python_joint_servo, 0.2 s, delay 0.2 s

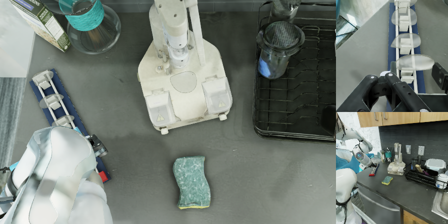R joints 75 17 -42 -131 158 168 31, 514 293 76, 64 39 -66, 52 -86 0, 57. Camera 323 -10 888, 31 11 -95, 3 -99 -10
arm.servo_j([1.315, 0.289, -0.734, -2.285, 2.757, 2.927, 0.544])
arm.gripper.move(0.057)

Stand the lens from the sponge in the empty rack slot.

arm.servo_j([1.339, 0.310, -0.747, -2.280, 2.716, 2.924, 0.601])
arm.gripper.move(0.017)
